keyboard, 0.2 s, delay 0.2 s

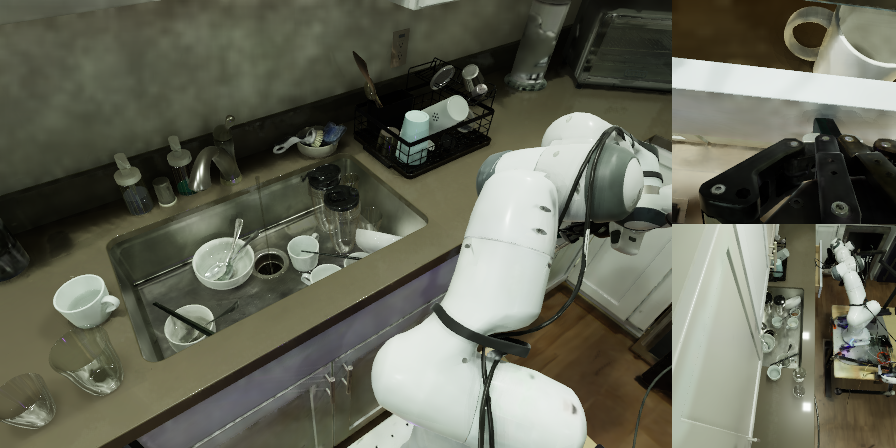R 616 785 789, -34 80 50, 78 -6 62, 0. Camera 705, 0 69 73, 100 0 0

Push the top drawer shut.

> a6 w9 i1 j1
